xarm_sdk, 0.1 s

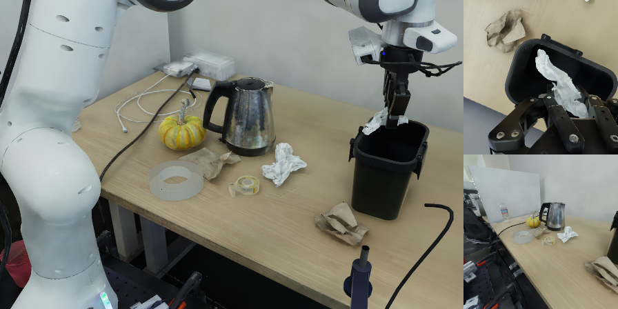R 569 -372 206, -1 0 -100, 90 43 -1, 37. Camera -353 -562 695, 71 45 -55, 53 -85 -1
arm.set_servo_cartesian([568.9, -371.5, 206.3, -179.6, -0.3, 115.6])
arm.set_gripper_position(361)

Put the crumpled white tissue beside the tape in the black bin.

arm.set_servo_cartesian([572.3, -377.5, 206.9, -179.8, -0.4, 115.6])
arm.set_gripper_position(4)
